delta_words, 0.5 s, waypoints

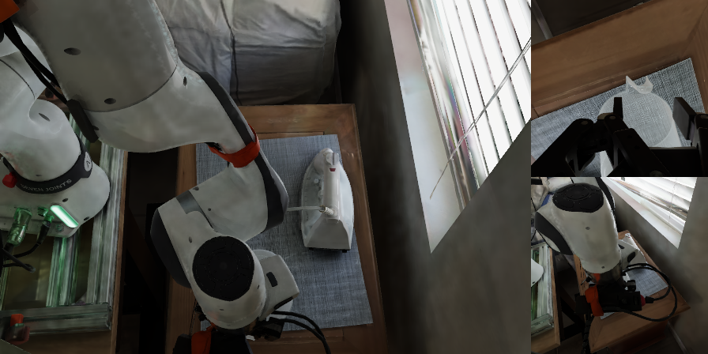R -39 900 222, 2 100 6, -95 0 31, 50. Camera 1036, 0 87 49, 100 0 0

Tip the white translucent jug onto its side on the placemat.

R left 1 down 58 away 2 ccw 1 tipleft 1 open 1
